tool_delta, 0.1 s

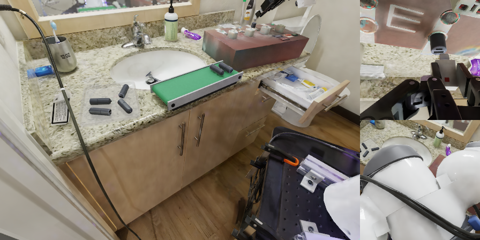R 378 199 914, -44 79 44, -75 -5 -66, 23. Camera 354, 3 70 71, 100 -4 0

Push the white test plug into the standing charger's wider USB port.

R494496501503496494477
